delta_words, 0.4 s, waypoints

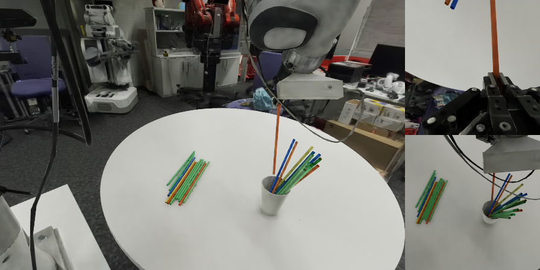R 239 205 580, 7 82 57, -100 3 7, 7. Camera 545, 1 49 87, 100 -2 0

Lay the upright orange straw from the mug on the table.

R left 72 down 51 near 40 tipnear 27 cw 1 tipleft 4 close 7
